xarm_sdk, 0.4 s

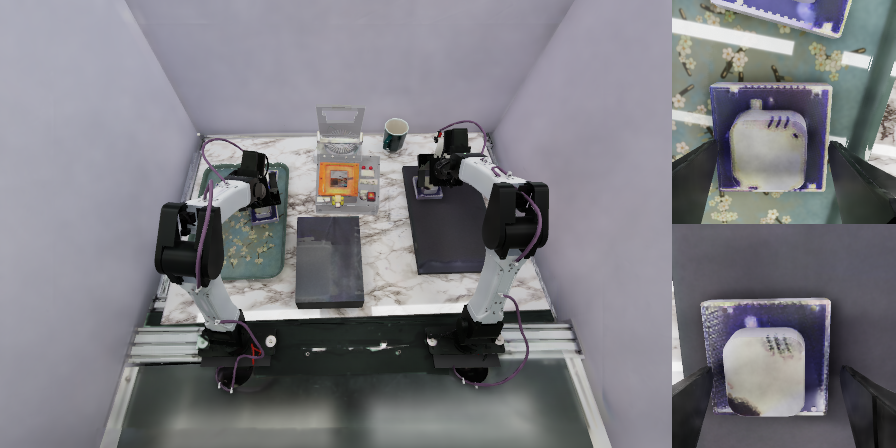R 493 -288 59, 57 3 -82, 4 -100 -1, 88. L 419 278 53, 55 12 -83, 22 -98 0, 76. Camera -111 45 851, 49 -1 -87, -1 -100 0
right.set_servo_cartesian([493.4, -287.6, 59.0, -179.2, -34.6, 1.7])
right.set_gripper_position(848)
left.set_servo_cartesian([419.0, 278.5, 53.2, 179.9, -34.1, 12.6])
left.set_gripper_position(737)

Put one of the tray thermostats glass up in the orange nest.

right.set_servo_cartesian([495.3, -286.9, 60.9, -178.9, -35.0, 1.9])
right.set_gripper_position(845)
left.set_servo_cartesian([413.7, 279.0, 44.8, 180.2, -33.8, 11.8])
left.set_gripper_position(730)
